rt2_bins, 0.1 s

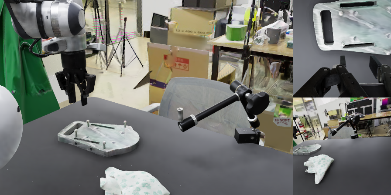R 536 392 155, -1 -3 -100, 25 -97 3, 42. Camera -78 -411 566, 71 60 -38, 64 -77 0

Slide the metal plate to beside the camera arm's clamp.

0 127 139 119 128 128 131 130
